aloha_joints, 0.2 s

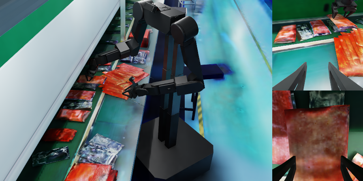R joints 0 23 -1 -83 -31 -38 64, 451 -431 87, 23 -17 -96, -68 -73 -3, 78. L joints -14 -8 -34 92 -6 -18 -7, 356 -66 134, 55 -75 -36, -81 -59 0, 41. Torso joints 0. Base. Camera 1147 1298 1225, -45 -69 -56, -84 54 0
[-0.247, -0.148, -0.598, 1.614, -0.103, -0.314, -0.114, 0.41, 0.002, 0.408, -0.025, -1.441, -0.538, -0.661, 1.110, 0.78, 0.000, 0.000, 0.000, 0.000]

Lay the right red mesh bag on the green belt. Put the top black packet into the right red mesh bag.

[-0.249, -0.149, -0.598, 1.615, -0.103, -0.314, -0.114, 0.41, 0.005, 0.449, -0.059, -1.388, -0.590, -0.581, 1.085, 0.36, 0.000, 0.000, 0.000, 0.000]
